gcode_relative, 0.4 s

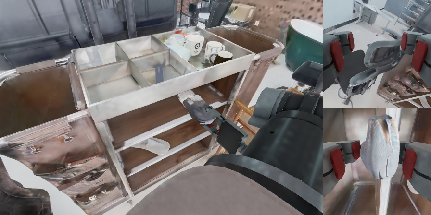R 311 -625 166, 96 -27 -9, -9 2 -100, 50. L 342 497 545, 94 0 -35, 12 -94 33, 106. Base. Head -45 45. Camera 57 -56 787, 50 -50 -71, -70 -71 1

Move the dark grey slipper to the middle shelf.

T1 G91 G1 X0.4 Y-0.6 Z1.6 A-0.3 B0.1 C0.2 S2.1
